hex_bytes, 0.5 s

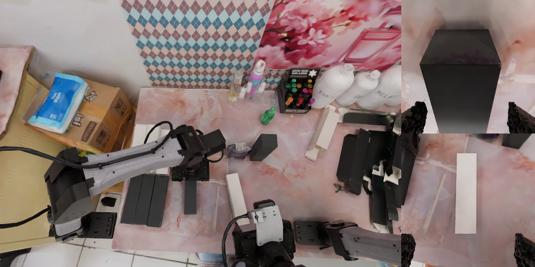R 124 537 -33, -9 85 51, 98 0 18, 83. L -39 677 100, 0 98 -22, 100 0 0, 69. Camera 725, -1 93 36, 100 1 0

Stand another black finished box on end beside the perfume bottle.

8008008008008008001DE8007C783E7FE80180A620
